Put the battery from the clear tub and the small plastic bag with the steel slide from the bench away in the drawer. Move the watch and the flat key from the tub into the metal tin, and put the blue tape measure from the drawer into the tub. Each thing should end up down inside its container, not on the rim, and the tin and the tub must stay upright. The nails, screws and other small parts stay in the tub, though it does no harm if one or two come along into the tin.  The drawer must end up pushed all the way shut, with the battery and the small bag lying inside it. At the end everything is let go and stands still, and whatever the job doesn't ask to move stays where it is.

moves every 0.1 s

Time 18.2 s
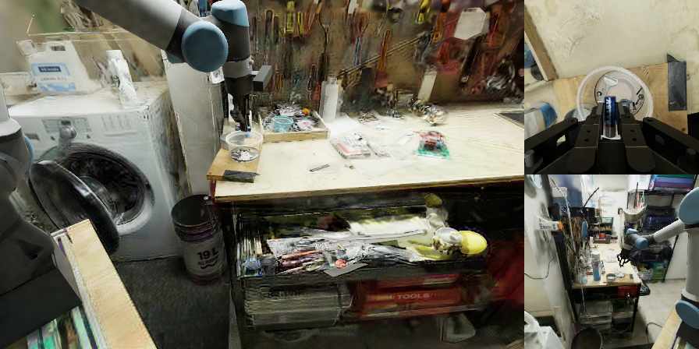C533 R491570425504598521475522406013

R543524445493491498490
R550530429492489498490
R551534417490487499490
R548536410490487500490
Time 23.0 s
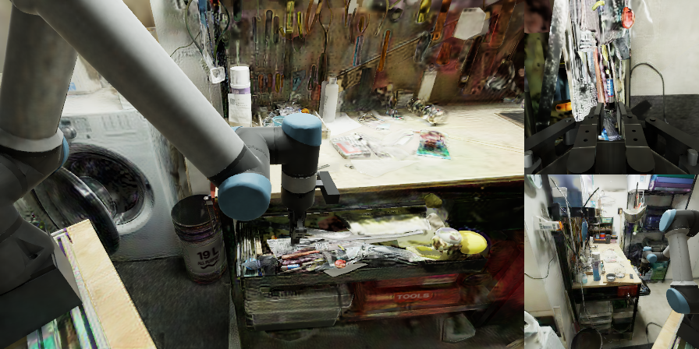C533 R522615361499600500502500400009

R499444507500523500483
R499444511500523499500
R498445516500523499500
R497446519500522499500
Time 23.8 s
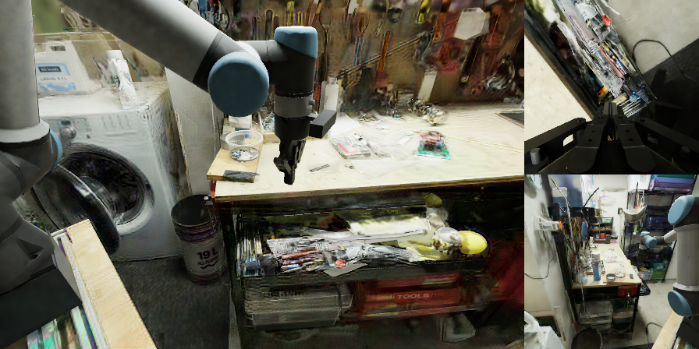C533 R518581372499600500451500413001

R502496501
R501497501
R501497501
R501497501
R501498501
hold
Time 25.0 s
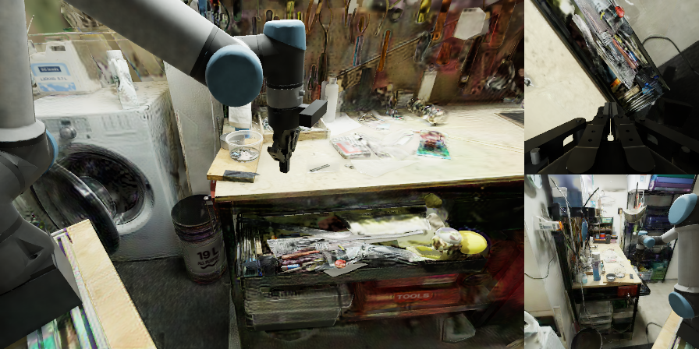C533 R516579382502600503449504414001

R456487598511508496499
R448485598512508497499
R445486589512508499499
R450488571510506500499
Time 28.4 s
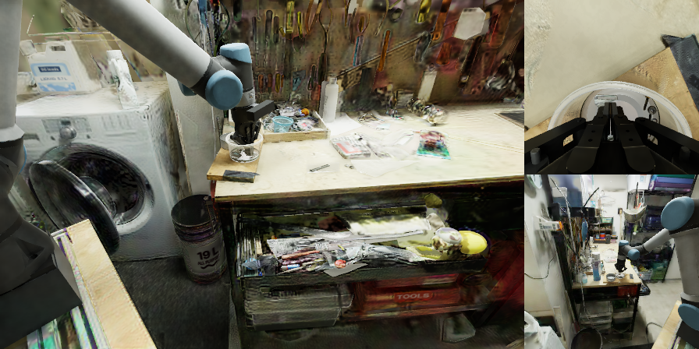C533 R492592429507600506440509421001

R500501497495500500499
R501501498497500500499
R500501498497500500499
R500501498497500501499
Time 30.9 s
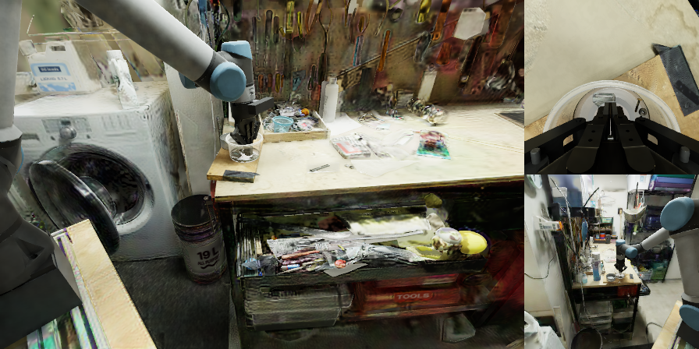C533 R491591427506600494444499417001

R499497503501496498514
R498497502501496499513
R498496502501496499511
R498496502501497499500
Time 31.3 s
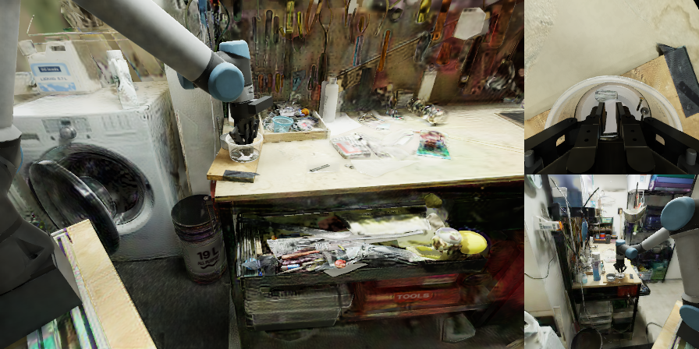C533 R491591428508600495448500414014

R499496503501496498500
R499497502501496499500
R499497502501497499500
R499497501
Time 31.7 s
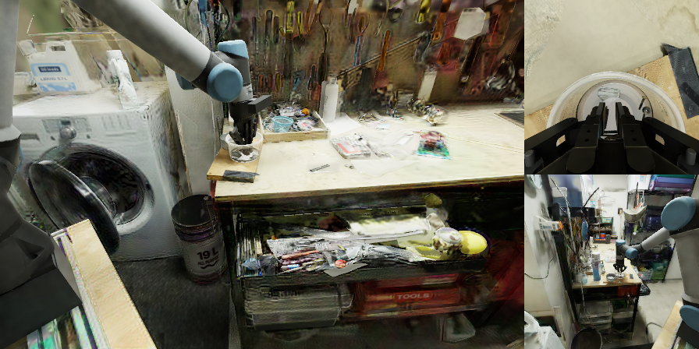C533 R491591429509600496452501412014

R499497500
R499497500
R499497500
R500498500
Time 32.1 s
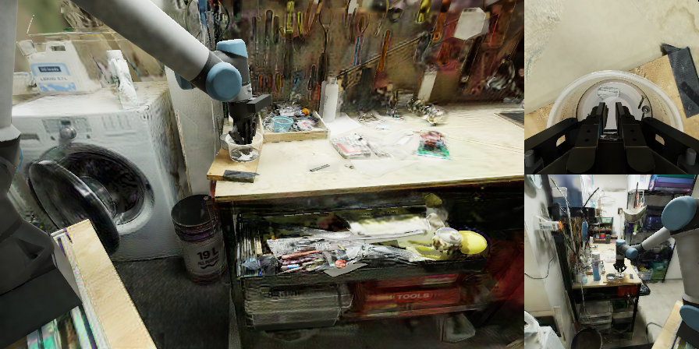C533 R490590429509600497452501412014

hold
hold
hold
R500500500500500500486
R500500500500500500486
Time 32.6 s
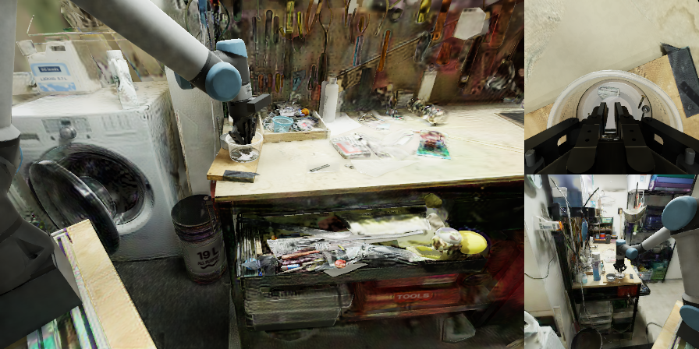C533 R490590429509600497452502412006

R500500500500500500488
hold
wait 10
R501503500502504500499
R504508499505512502499
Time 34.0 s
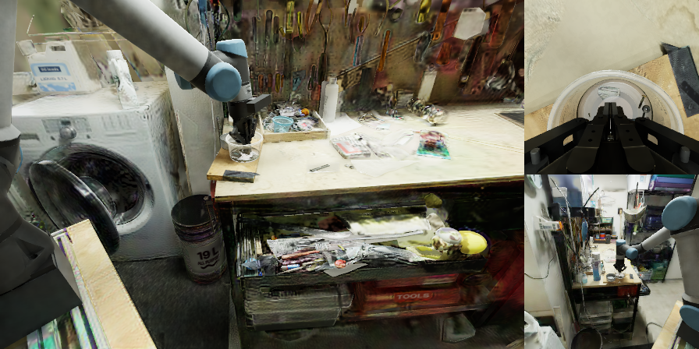C533 R490590429509600498449503414001

R505510498506515503499
R503508498503510502499
R501504499501503501499
R500503499
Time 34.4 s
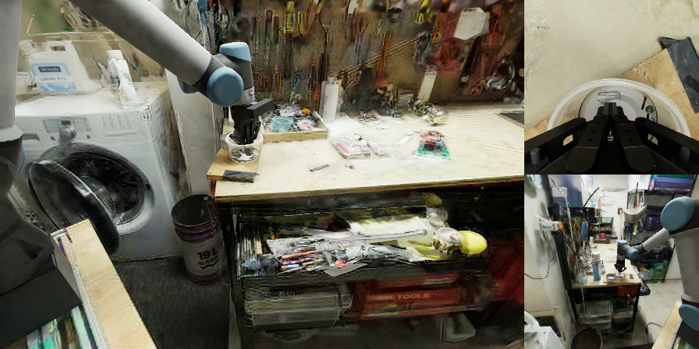C533 R491592429507600501441505420001

R500503499
R500503499
R500503499
R500502499
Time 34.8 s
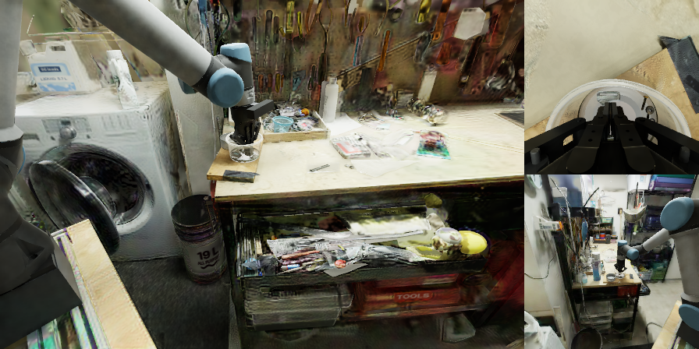C533 R491592428507600502440505420001

hold
hold
R500502500
R500502500
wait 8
R500502499498501500499
R500502498
R500501497497500500499
R499501496497500501499
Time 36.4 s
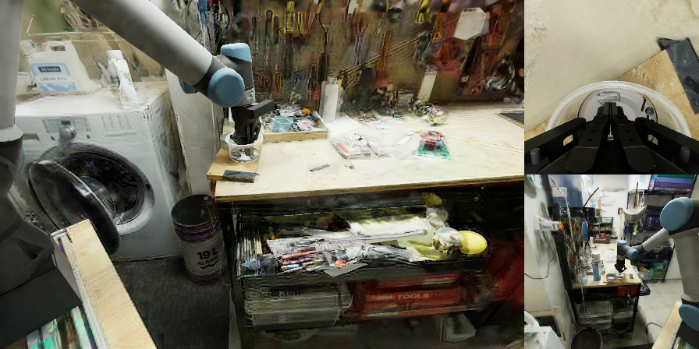C533 R492592428507600499440504420001

R499501495496500501499
R499502496496500501499
R500502497497500501499
R499501497497500501499
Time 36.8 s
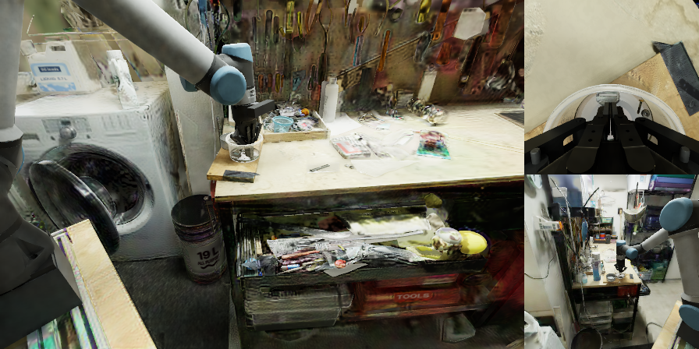C533 R492592427506600496440500420001

R499501497497500501499
R499501498
hold
hold
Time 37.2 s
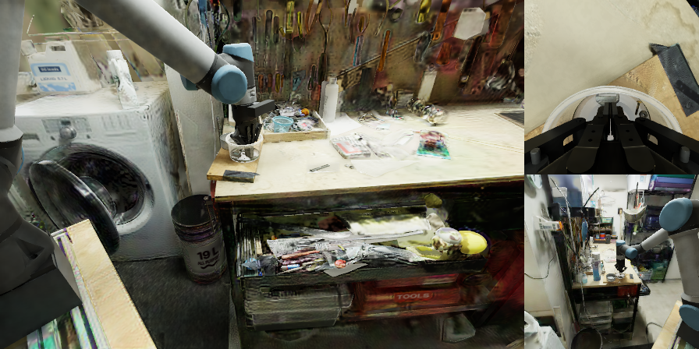C533 R492592426506600494440498420001

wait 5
R499501499
R498501498
R498501497
R498501497
R498501498
R498501498
R498501498
R498501498
R498501498
R498501498
R498501498
R499497499
R500493500
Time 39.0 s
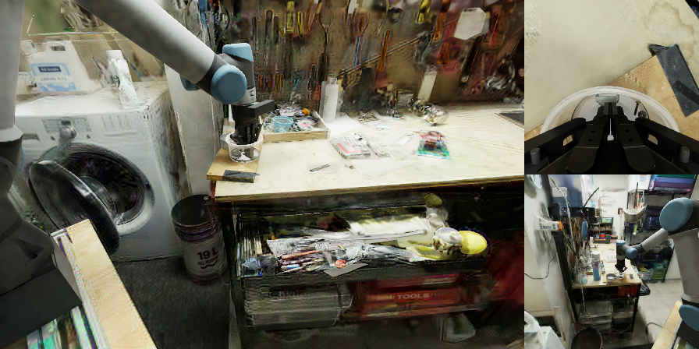C533 R492592426506600494440498420001

R499493501
R499495502
R499496502501500498499
R499496503
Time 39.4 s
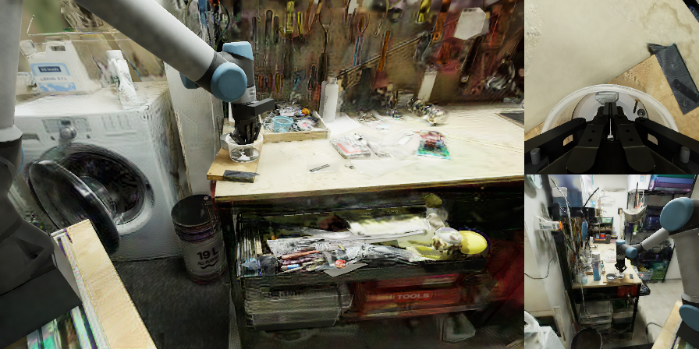C533 R491591426505600493440498420001

R499496503
R498496504501500499514
R498496503501500498513
R498495504501500498512
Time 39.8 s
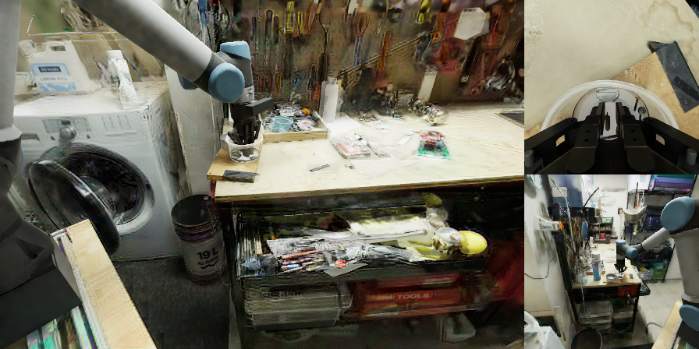C533 R491591426507600494439500421014

R498495504
R498495504
R499496503
R500496502
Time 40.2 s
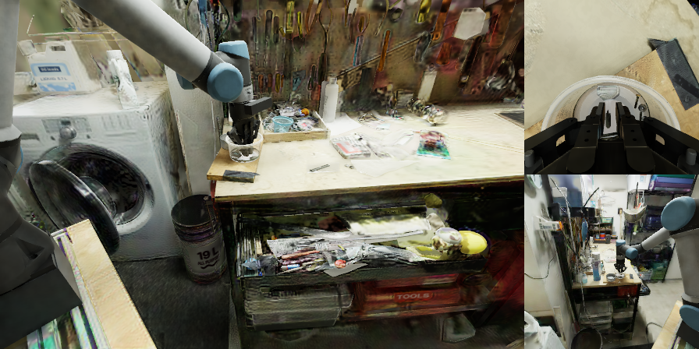C533 R490591427508600495439500421014

R500496502
R500497502
R500498501
hold
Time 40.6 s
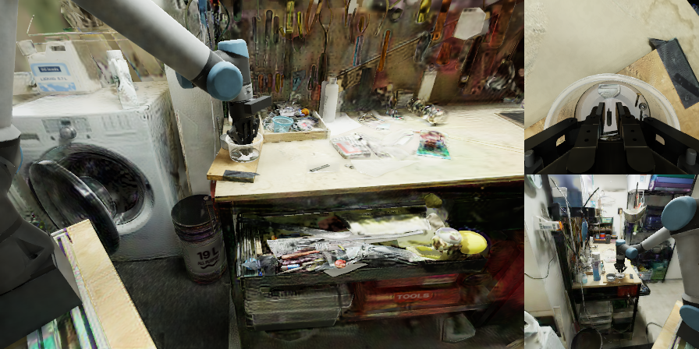C533 R490590427508600495439501421014

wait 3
R500501500500500499500
R500502500
R500503501
R500503501
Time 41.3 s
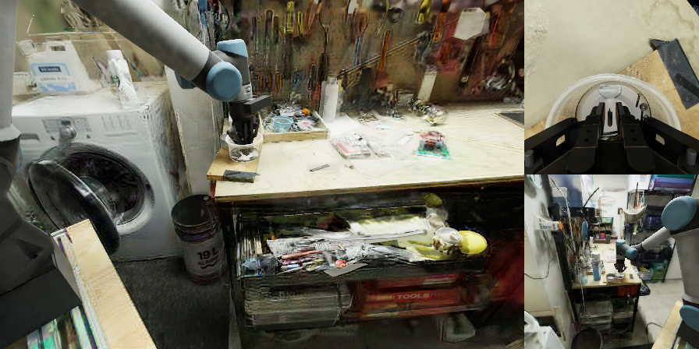C533 R491590428509599495439502420014

R500504500
R500505500499501499500
R499506500
R499507500
R499507500
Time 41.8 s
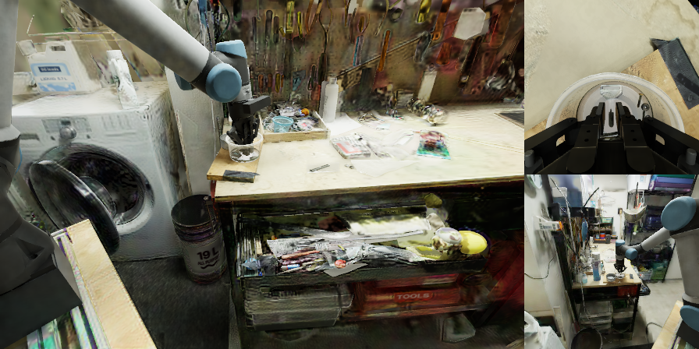C533 R491591428510599494439502421014

R499507500
R499507500
R499506500
R499506500
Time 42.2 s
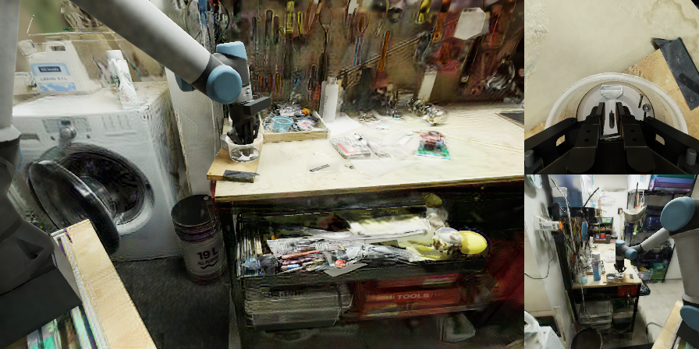C533 R491592428510599494439502421014

R498505499
R498505499
R499505499
R499504500
R499503500
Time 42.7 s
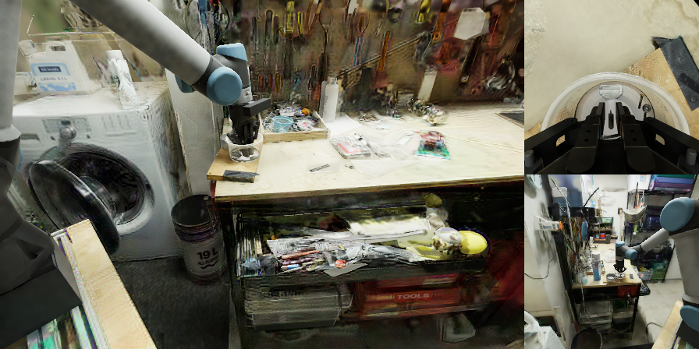C533 R491592428510599494439502421014

hold
R500501500500500500486
R500501500500500500486
R500501500500500500488
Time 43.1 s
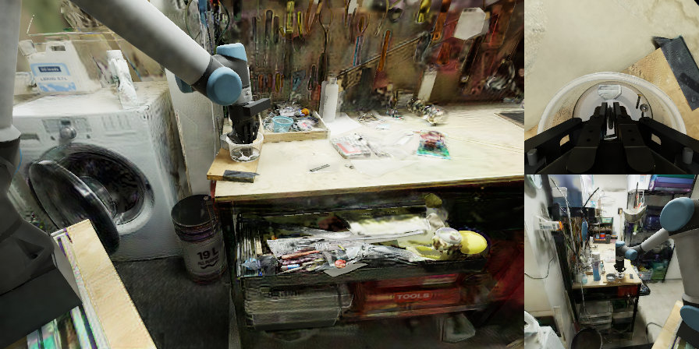C533 R491592428510599494439502421007

R499501499500500500493
R499501499500500500493
R499501499500500500493
hold
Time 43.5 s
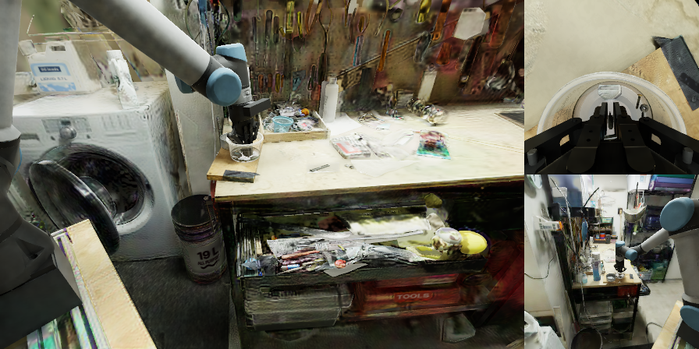C533 R491593428511599494439502421007

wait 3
R499495500
R498489500
R496471501
R495455502
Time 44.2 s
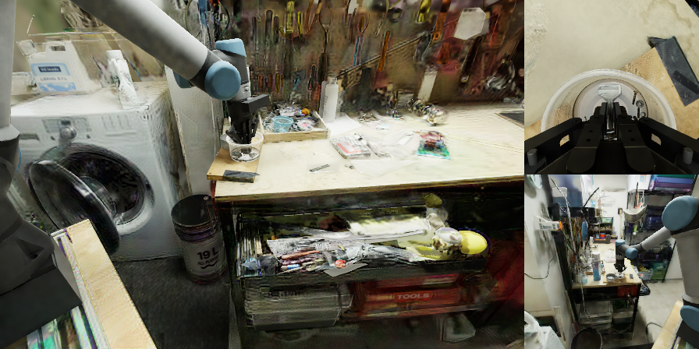C533 R489587428510599494439501421007

R495444503
R495444503
R498462503
R500481502
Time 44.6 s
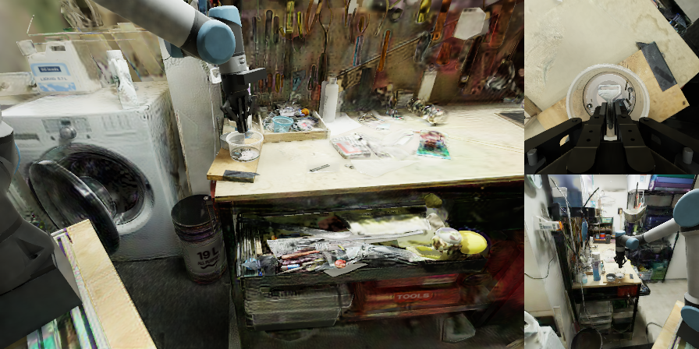C533 R488572429510599494439501421007

R501495501
R501496501
R501496501
R501496501
R501497500
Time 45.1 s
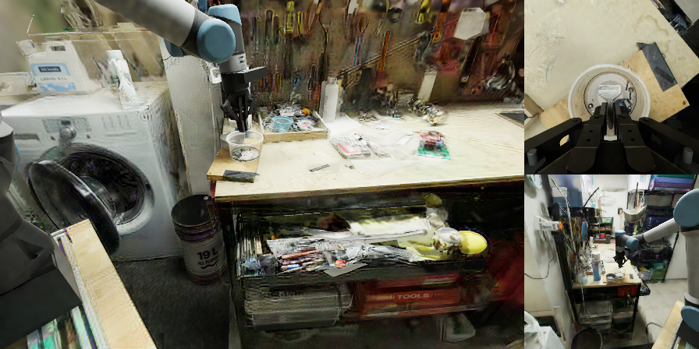C533 R488572429510599494439502421007

R500498500
hold
hold
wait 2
R490501523502500503493
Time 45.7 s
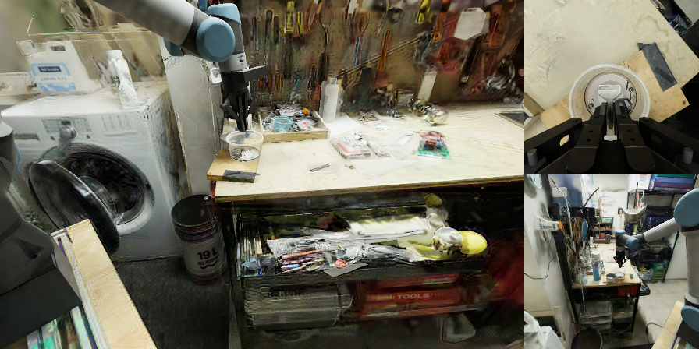C533 R488571429510599494439502421007

R468504565505500509493
R457505582506500511493
R469505554504500508493
R489504516501500503493
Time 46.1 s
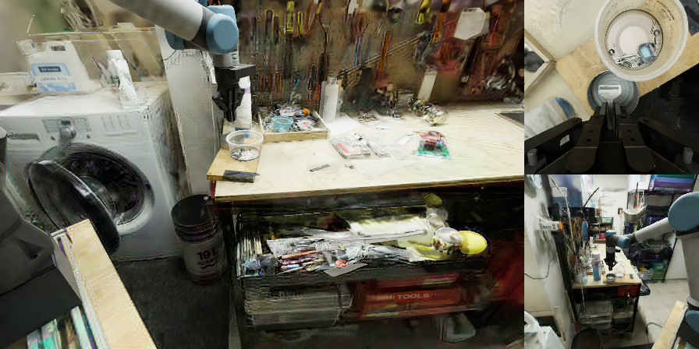C533 R477572451500600500439500421007

R499503500
R499503500
R500503500
R500503500
R500502500
hold
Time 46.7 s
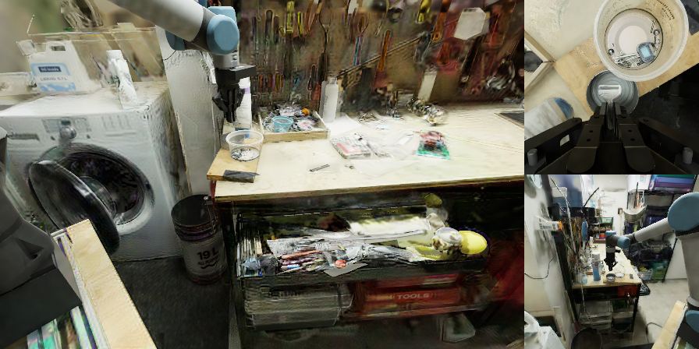C533 R476572451500600500439500421007

hold
R500521500
R499557500
R497571498
R497547498
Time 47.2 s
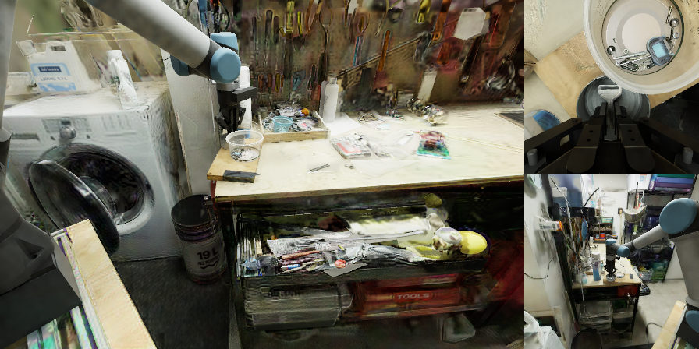C533 R476587451500600500439500421007

R498515499
hold
hold
hold
R499500500500500500514
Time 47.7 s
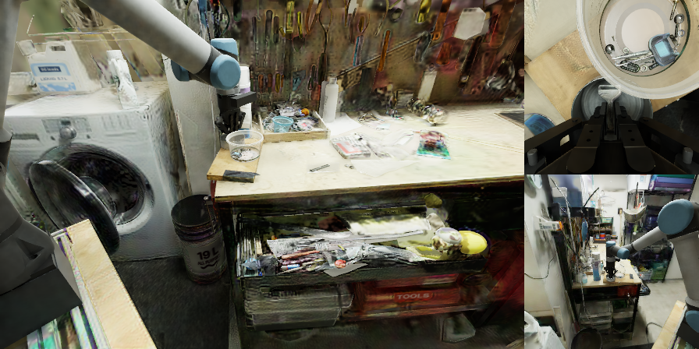C533 R476591450500600500439500421007

R499500500500500500510
R499500500500500500510
hold
hold
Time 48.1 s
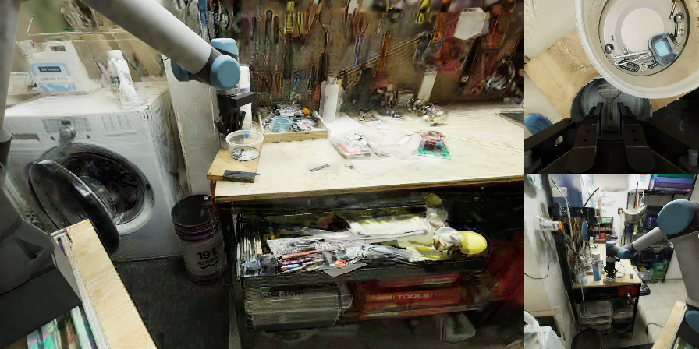C533 R476591450500600500439500421017

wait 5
R500494500
R500488500
R501472500
R501460500
R501446501500508499500
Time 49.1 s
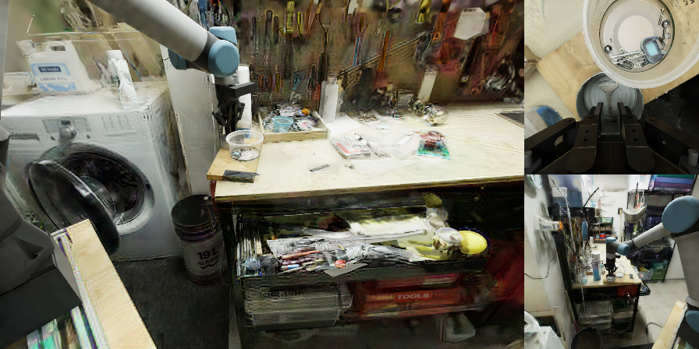C533 R475582450499600500438499422017

R501442501500517499500
R502459501501515499500
R502481500501506500500
R502497500
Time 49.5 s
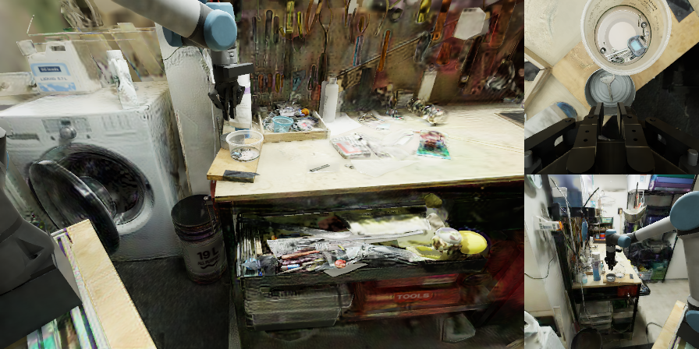C533 R475570451500600500428500431017

R502498499
R502498499
R502498499
R501498500
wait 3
R502500498499503500500
R505501494499509501500
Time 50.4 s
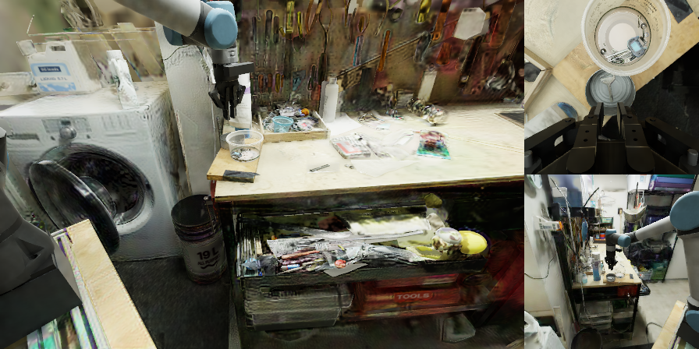C533 R476569450500600500427500432017

R509502488498517503500
R513505481497525505500
R516506477495531506500
R517507473494535507500
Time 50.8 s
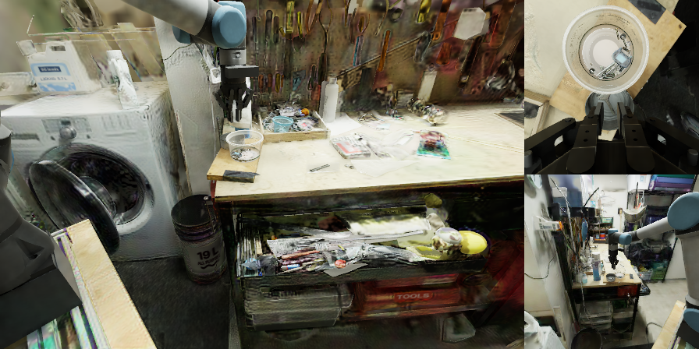C533 R481570443494600497409493458017

R517507472494537507500
R516507472493537506500
R514506474493534506500
R512505477493530505500
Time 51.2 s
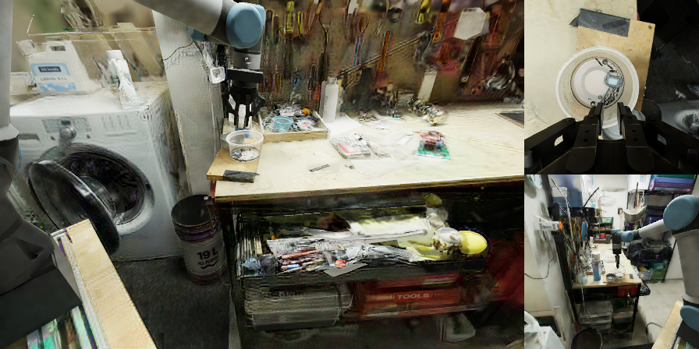C533 R486571433484599493401484502017

R509505482495523504500
R506504489496515503500
R502504495498507502500
R500504499
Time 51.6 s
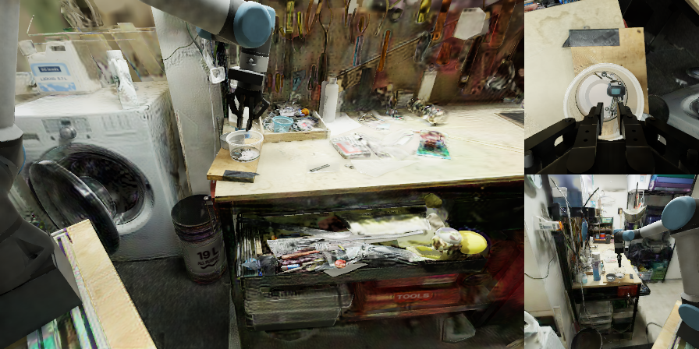C533 R488571430480598493404482520017

R499504500
R500503500
R499503500
R500503500
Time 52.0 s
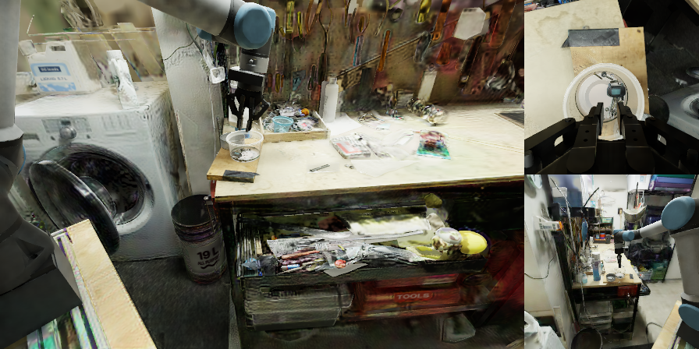C533 R488571429480598492404482521017

hold
hold
hold
hold
R498513500
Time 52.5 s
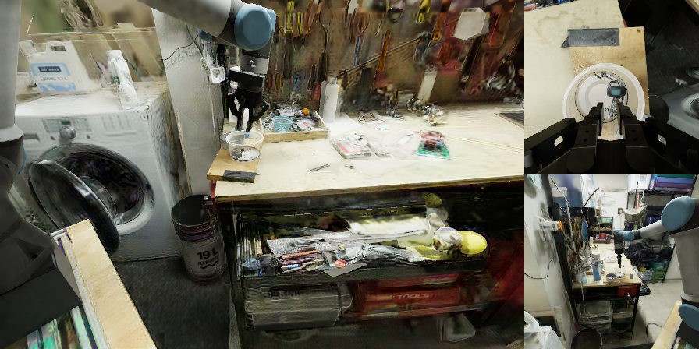C533 R488572429480598492404482521017

R494540498500499499500
R489563496500498498500
R488558496
R492531498
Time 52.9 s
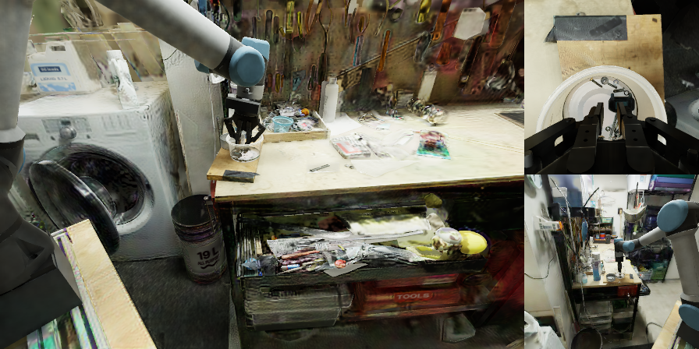C533 R485590428482598492403483519017

R496509499
R498502500
R498502500
R498501500
R498501500
R498501500
R498501500
R498501500
R500502499499499497500
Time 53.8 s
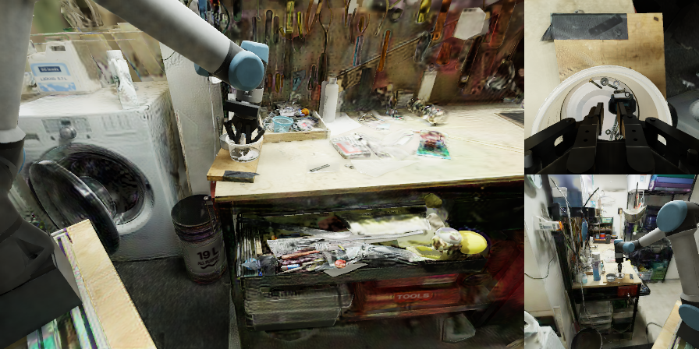C533 R485591428482598493403483519017

R502502498499499494500
R503502498499499492500
R503502497500499492500
R500500500500500500500
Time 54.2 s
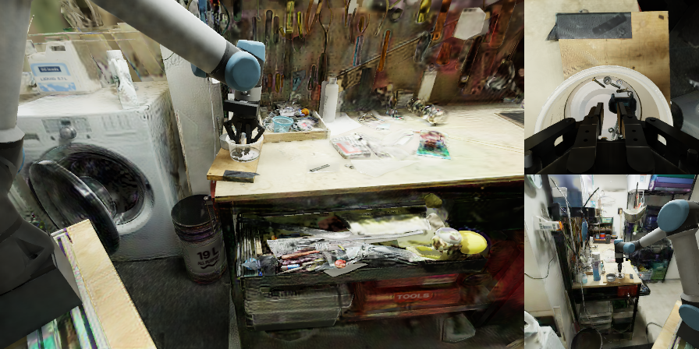C533 R486591428486599493403488519017

R500500500500500500500
R497502499499500504500
R500500500499500503500
hold
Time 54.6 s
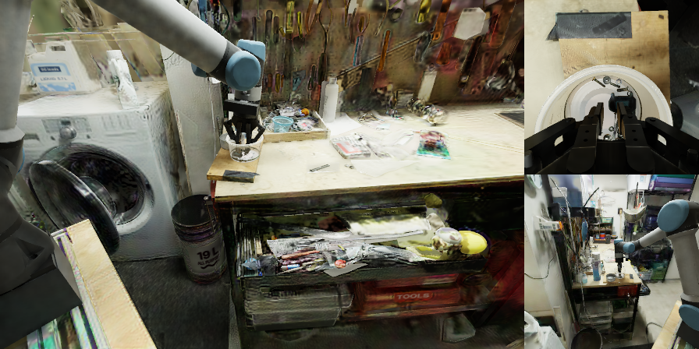C533 R486590428486599493403488519017

hold
hold
R499500499500500498500
R499501498500500496500
R498501498501500494500
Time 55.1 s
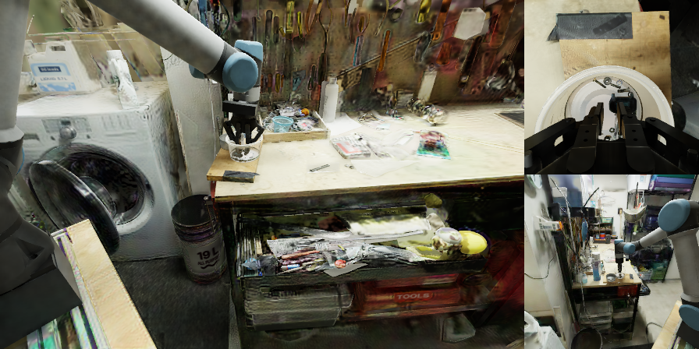C533 R486591428489599493402491519017

R499500499501499495500
R500500500500500500500
R500500500500500500500
hold
